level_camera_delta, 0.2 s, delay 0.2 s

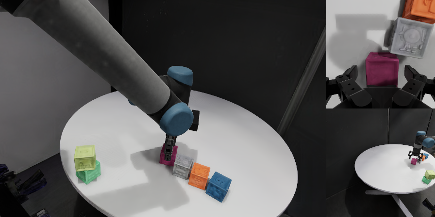R 73 468 565, 1 100 1, -20 1 -98, 85. Camera 515, 5 47 88, 99 -10 0

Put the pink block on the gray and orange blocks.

R498517499499501501456
